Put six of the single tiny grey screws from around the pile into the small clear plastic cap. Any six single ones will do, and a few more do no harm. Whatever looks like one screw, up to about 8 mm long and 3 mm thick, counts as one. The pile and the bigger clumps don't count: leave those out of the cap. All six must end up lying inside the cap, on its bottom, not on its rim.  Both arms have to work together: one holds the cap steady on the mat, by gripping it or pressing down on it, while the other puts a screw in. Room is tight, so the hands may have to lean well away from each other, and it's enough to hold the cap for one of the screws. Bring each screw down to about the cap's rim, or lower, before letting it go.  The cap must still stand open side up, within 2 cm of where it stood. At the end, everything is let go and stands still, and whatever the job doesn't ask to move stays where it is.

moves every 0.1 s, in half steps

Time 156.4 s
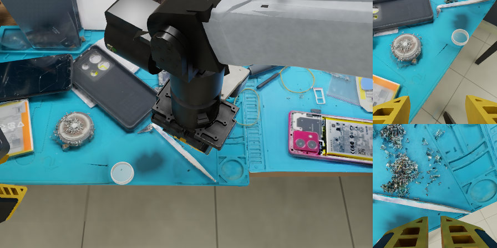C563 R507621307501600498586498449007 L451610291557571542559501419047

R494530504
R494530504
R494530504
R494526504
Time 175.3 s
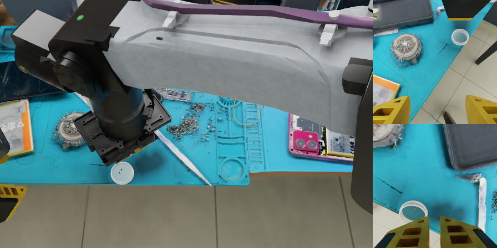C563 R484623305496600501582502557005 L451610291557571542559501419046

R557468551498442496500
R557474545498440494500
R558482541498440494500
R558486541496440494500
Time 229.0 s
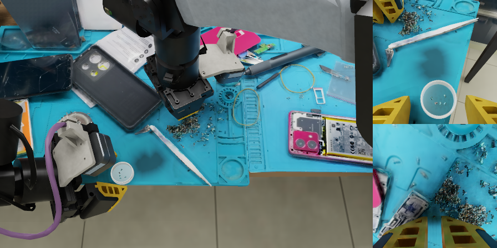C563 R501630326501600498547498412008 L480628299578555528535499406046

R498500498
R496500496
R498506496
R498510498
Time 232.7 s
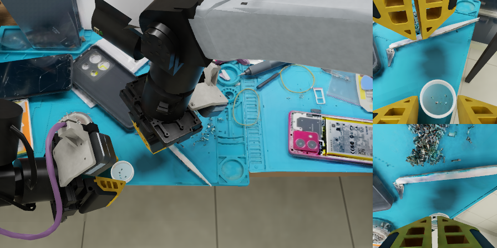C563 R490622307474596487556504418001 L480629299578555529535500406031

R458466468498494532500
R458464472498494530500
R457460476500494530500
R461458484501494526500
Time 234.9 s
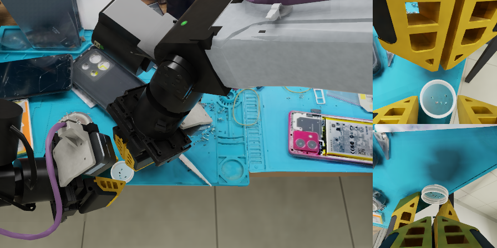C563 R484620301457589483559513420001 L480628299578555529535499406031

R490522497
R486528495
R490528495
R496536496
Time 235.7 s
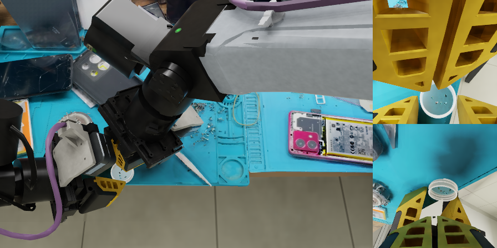C563 R480620301454587484558516420001 L480629299578556529535499406031

R506558494495500490500
R508554494495500490500
R510550493495500490500
R510546493495500490500
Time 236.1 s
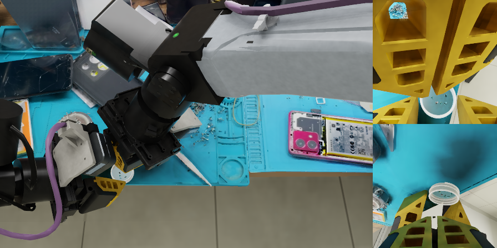C563 R480622301454587484558517420001 L480629299578556529535499406031

R510546493495500490500
R512546491495500490500
R512546491495500490500
R512540493495500490500
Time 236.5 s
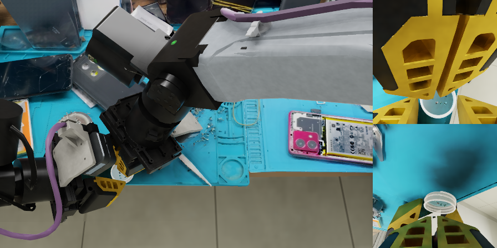C563 R480626300456588483559514420001 L480629299578556529535499406031

R506524498498500494500
R502506500
hold
hold
R502498502500502498514
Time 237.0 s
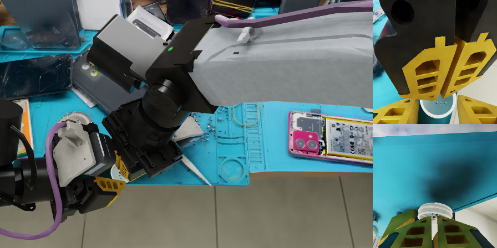C563 R481628300457589482559513420002 L480629299578556529535499406031

R502498502500500498507
hold
hold
hold
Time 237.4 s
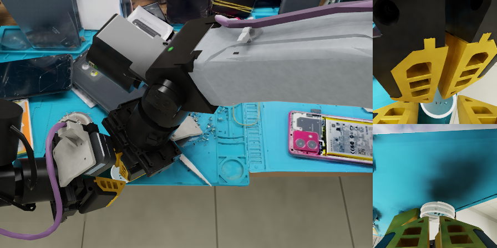C563 R480627300456588483559513420005 L480629299578556529535499406031

hold
hold
R514472505
R527446513
R531432514502500500525
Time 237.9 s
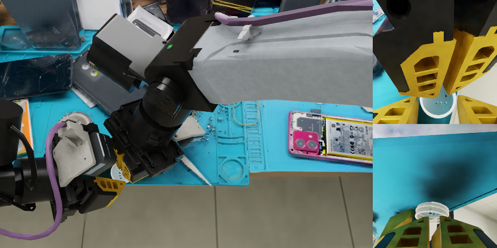C563 R482627299459589481559510420011 L480629299578556529535499406031

R531418514504500504525
R527400519506500508513 L500500500500500500515
R523392521507498510500 L500500500500500500515
R521398519507498510500 L494476498500500500510
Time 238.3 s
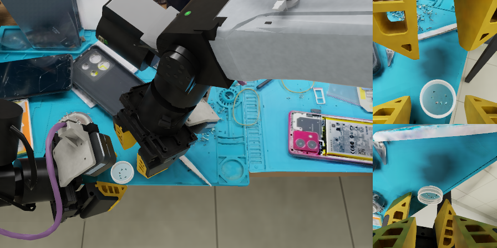C563 R486618301459590482558510419029 L480628299578556529535499406045

R521410513504496508500 L488452497
R516434505502496506500 L482438495
R510452501502496506500 L482444497
R506460502502496508500 L481458491492504502500
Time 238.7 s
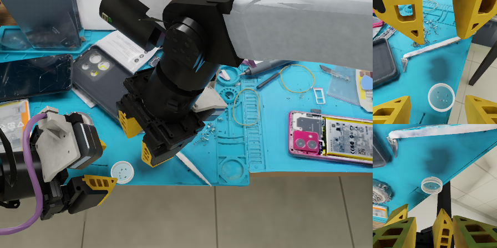C563 R488613302460590482558509419029 L477620299577554533538502407046

R502462504504496508500 L487472487490506503500
R500460504505496510500 L487476487492506500500
R498460506505498510500 L489474489496508498500
R498462506505498510500 L490472495500506496500
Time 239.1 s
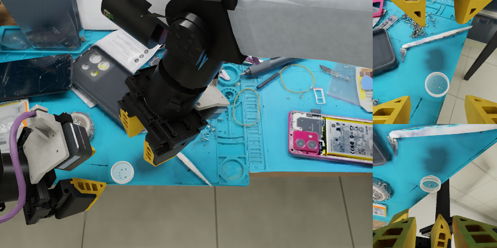C563 R489611302460590482559510420029 L474619296576558530539498408046

R496472504502498508500 L494466496504508496500
R496486500 L494464498506508494500
L494462500506508494500
R500506496 L496464500506508494500
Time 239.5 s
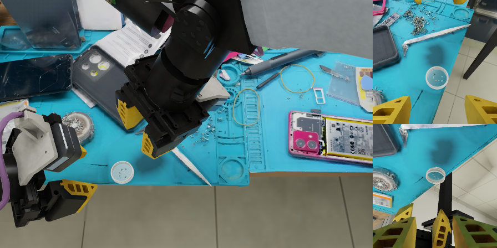C563 R488607303457589483559513420029 L471618295575558530539498408046

R500506498 L502468500506510494500
R500506498 L506470502506508494500
R500506500 L506470506506508494500
R500506500 L506470508508506494500
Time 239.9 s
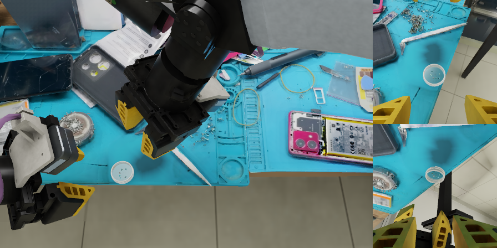C563 R488607302457589483559513420029 L471618294576559529538497407046

R500506500 L507468510508506494500
R500506500 L507470510508506494500
R500506500 L507474510508506496500
R500506500 L504486504504504498500
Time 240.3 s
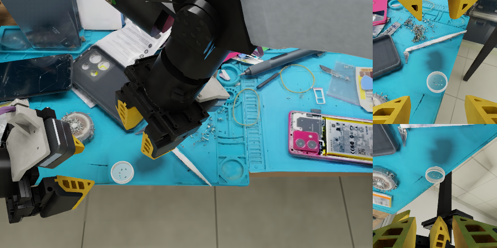C563 R488607302457589483559513420029 L472614296578556529536499407046

R500506500 L502496500
R500506500
R500506500
R500506500
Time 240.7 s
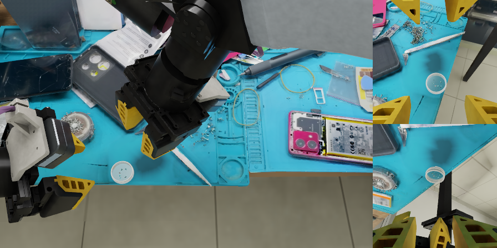C563 R488607302457589483559513420029 L472613296578555529535500406046

R500504500
R500504500
R500504500
R500504500
R500504500
R500504500
R500504500
R500504500
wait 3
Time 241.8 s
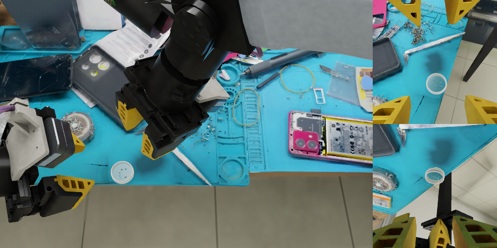C563 R488608302457589482559513420029 L472613296578555529535500406046

done
